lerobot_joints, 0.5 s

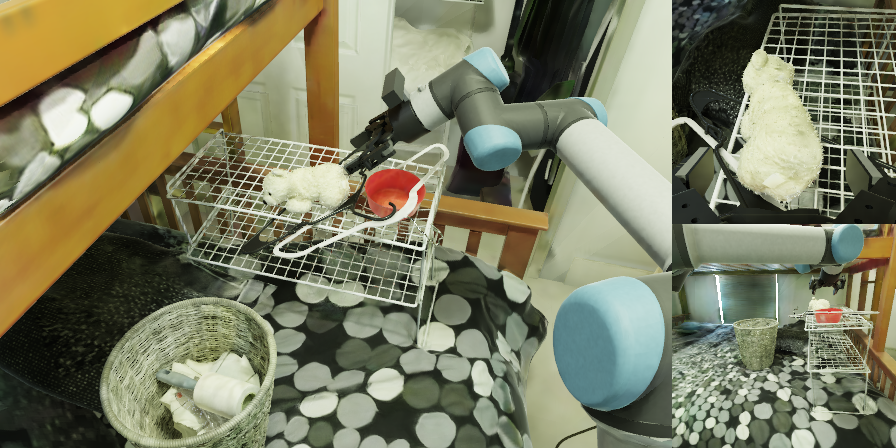R joints -199 -57 56 -111 -43 -62, 837 37 471, 48 60 -64, 78 -62 0, 85. Camera 144 470 989, 66 -38 -65, -50 -87 0
{"j1.pos": -199.5, "j2.pos": -57.5, "j3.pos": 56.4, "j4.pos": -110.5, "j5.pos": -43.5, "j6.pos": -61.6, "grip.pos": 100}

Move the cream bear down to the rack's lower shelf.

{"j1.pos": -197.8, "j2.pos": -54.8, "j3.pos": 55.6, "j4.pos": -112.5, "j5.pos": -43.5, "j6.pos": -61.3, "grip.pos": 100}
